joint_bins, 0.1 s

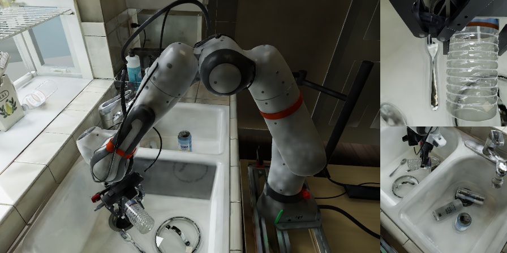R joints 2 30 4 -114 9 124 38, 506 88 -136, -35 15 -92, -61 -78 11, 60. Camera 247 604 657, 9 -80 -60, -99 -11 0

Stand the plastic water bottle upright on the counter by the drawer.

131 121 127 124 125 127 134 144
